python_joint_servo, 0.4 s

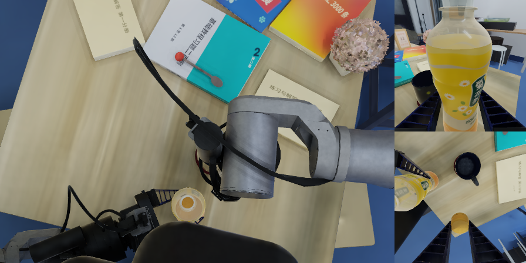R joints -95 -45 71 -119 -92 90 -54, 272 -54 243, 4 1 -100, 87 -48 3, 29. L joints 1 55 -66 -111 44 -30 118, 209 24 130, 58 -81 -10, -81 -58 0, 55. Camera 134 -1 1124, 22 5 -97, 23 -97 0
right.servo_j([-1.664, -0.782, 1.246, -2.079, -1.598, 1.566, -0.938])
right.gripper.move(0.029)
left.servo_j([0.024, 0.961, -1.151, -1.938, 0.776, -0.526, 2.059])
left.gripper.move(0.055)

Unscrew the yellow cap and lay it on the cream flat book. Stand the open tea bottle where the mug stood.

right.servo_j([-1.577, -0.840, 1.293, -1.787, -1.505, 1.495, -1.294])
right.gripper.move(0.000)
left.servo_j([0.073, 1.096, -1.080, -1.882, 0.835, -0.703, 1.965])
left.gripper.move(0.014)
